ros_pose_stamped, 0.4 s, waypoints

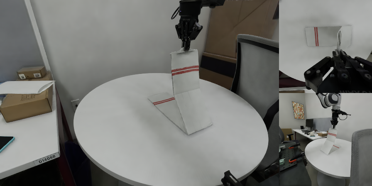R 595 -52 304, -1 -2 -100, -100 -5 1, 9. Camera 95 333 421, 83 -31 -47, -36 -93 -1
pose: {position: {x: 0.5949, y: -0.0522, z: 0.3039}, orientation: {x: 0.724, y: -0.689, z: 0.005, w: 0.009}}
gripper: {position: 0.0090}

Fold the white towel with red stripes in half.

pose: {position: {x: 0.6566, y: -0.0462, z: 0.2602}, orientation: {x: 0.729, y: -0.684, z: 0.006, w: -0.010}}
gripper: {position: 0.0000}
